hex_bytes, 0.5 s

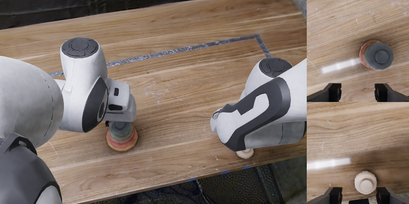R 253 795 416, 0 100 0, 100 0 9, 41. L -145 731 410, -3 100 -1, 100 2 -5, 41. Camera 888, 0 84 54, 100 0 0

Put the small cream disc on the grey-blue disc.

7B883D8C880180380B75D4064086957F780E5C8774
